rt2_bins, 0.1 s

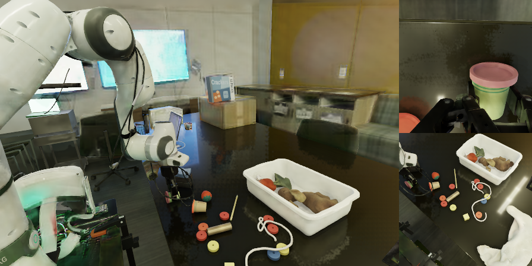R 419 329 26, 0 0 -100, 2 100 0, 43. Camera 261 -432 555, 36 88 -30, 92 -40 -7

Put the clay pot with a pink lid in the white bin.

0 128 128 128 128 128 128 246
